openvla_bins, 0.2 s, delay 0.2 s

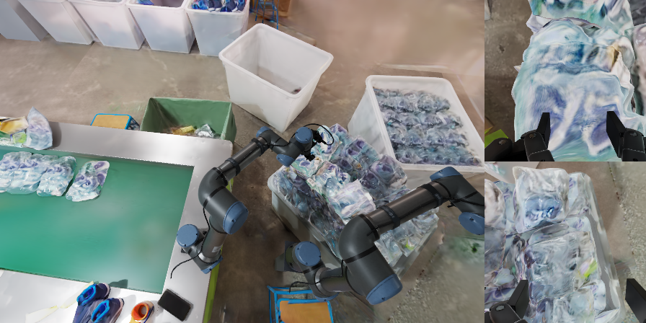R 915 228 943, 23 36 91, 46 78 -42, 88. L 353 -38 1277, 26 26 93, 65 67 -37, 55. Camera 1428, 0 -48 -88

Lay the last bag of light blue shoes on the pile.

128 128 128 128 128 128 255 92 138 91 128 128 128 159
